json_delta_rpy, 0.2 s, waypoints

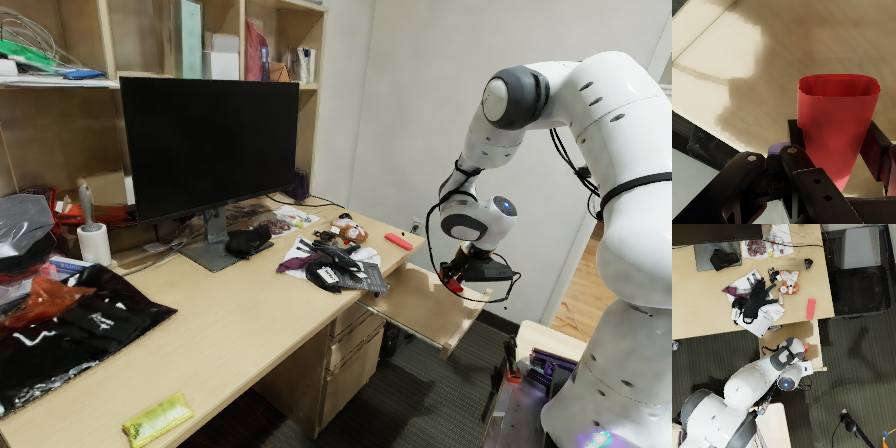R 479 347 -8, 28 26 -92, -70 71 -1, 40. Camera -580 163 603, 78 47 -42, 55 -83 11

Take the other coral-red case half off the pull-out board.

{"arm": {"position": {"x": -8.2, "y": -3.5, "z": 6.6}, "rotation": {"roll": 0.0, "pitch": 1.0, "yaw": -0.4}, "grip": 0.00}}
